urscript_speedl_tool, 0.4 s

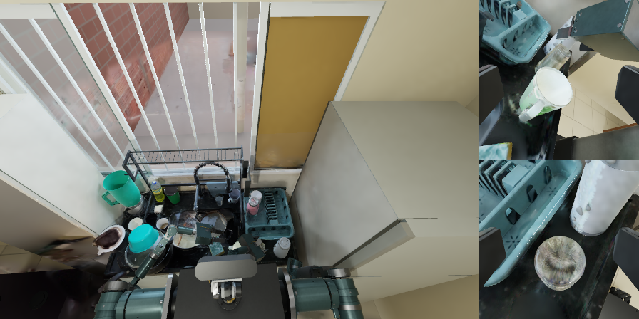R 139 1237 384, 59 71 39, 55 0 -84, 80. L -99 1181 412, 93 36 -1, 22 -60 -77, 80. Camera 1544, 1 76 65, 100 -1 0

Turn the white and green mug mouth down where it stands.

speedl(in_tool([0.000, 0.000, 0.000, 0.00, 0.00, 0.00]), a=5) # right
rq_move(2) # right
speedl(in_tool([-0.121, 0.048, 0.143, -0.09, -0.86, 1.27]), a=5) # left
rq_move(0) # left
